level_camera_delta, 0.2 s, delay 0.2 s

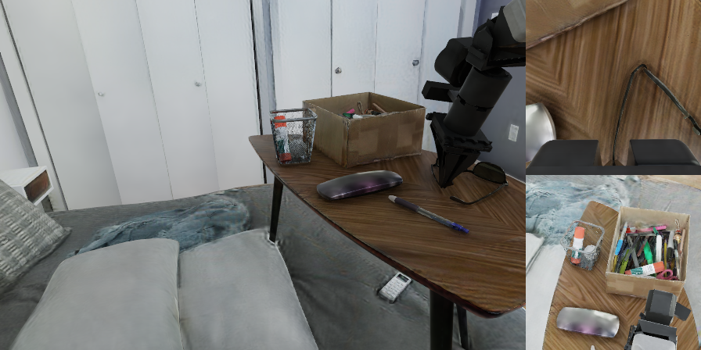R 311 285 589, -18 93 32, 98 19 -2, 2. Camera 304, -2 39 92, 100 6 0

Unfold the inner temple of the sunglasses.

R476492508503542507498
